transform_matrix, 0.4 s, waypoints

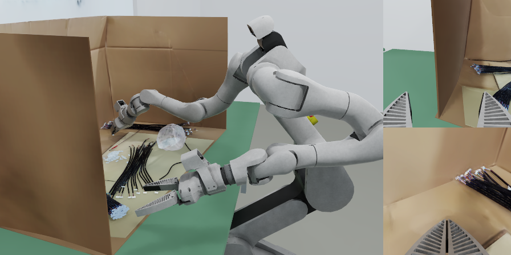R 672 -660 28, 56 -52 -65, -68 -73 0, 0. L 352 258 176, 94 -1 -34, -1 -100 1, 119. Base. Camera 187 1138 718, 3 -94 -34, -100 -3 0
right matrix: 0.472 -0.680 0.560 0.672 -0.442 -0.733 -0.517 -0.660 0.762 -0.003 -0.647 0.028; gripper: 0.000
left matrix: 0.337 -0.007 0.941 0.352 0.004 -1.000 -0.009 0.258 0.941 0.006 -0.337 0.176; gripper: 0.119
base: 0.000 0.000 0.000

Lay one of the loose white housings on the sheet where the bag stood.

right matrix: 0.470 -0.682 0.560 0.672 -0.444 -0.731 -0.518 -0.665 0.763 -0.005 -0.647 0.021
left matrix: 0.337 -0.007 0.942 0.352 0.004 -1.000 -0.009 0.258 0.942 0.006 -0.337 0.176
